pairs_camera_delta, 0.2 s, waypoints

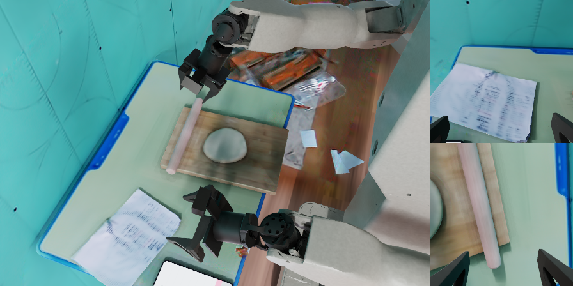R -52 -126 979, -41 60 69, -84 -55 -2, 62. L -69 153 793, -88 -5 47, 32 -79 52, 89. Camera 868, 0 -57 -82

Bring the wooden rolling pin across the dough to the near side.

R: position x=-12 y=+7 z=+0 rotation rx=-2.0 ry=+3.4 rz=-8.4 grip=-1
